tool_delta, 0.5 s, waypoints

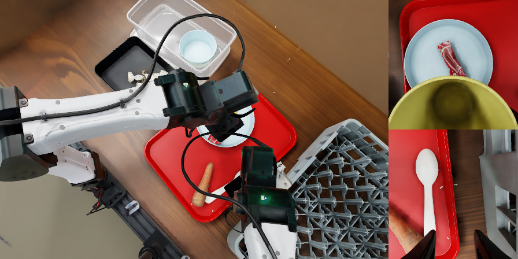R 135 649 12, 12 99 7, 56 -1 -83, 33. L 76 587 208, 34 90 28, 58 3 -82, 75. Camera 772, 1 96 27, 100 -1 0

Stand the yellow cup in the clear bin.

R493460557500500504501 L520417497501504491459
